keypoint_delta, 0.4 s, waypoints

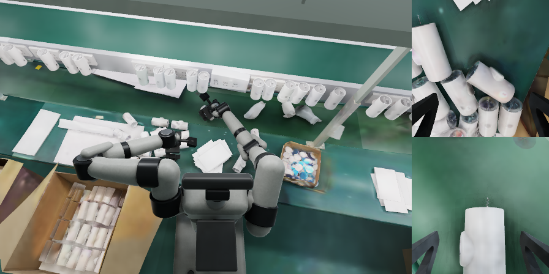R 5 1146 797, -41 79 47, 74 -1 67, 86. L -147 1043 488, 1 100 0, 0 0 -100, 89. Camera 1177, 0 88 48, 100 0 0

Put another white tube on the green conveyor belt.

R531462472494503468476503497
